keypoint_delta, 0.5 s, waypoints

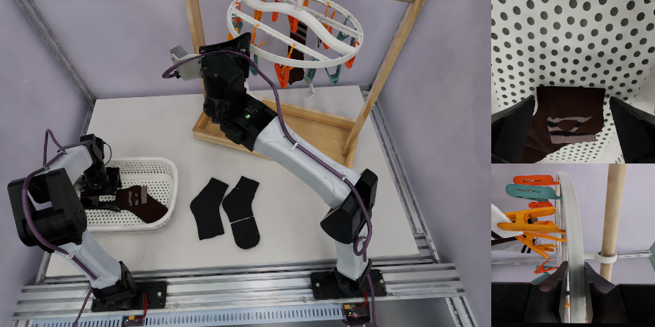R -11 405 563, 7 -7 100, 0 -100 -7, 17. L -441 864 406, -23 97 -7, -19 3 98, 85. Camera 888, -2 85 52, 100 2 0

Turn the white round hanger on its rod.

R469516520524501497522510499 L503502494498496514498503504
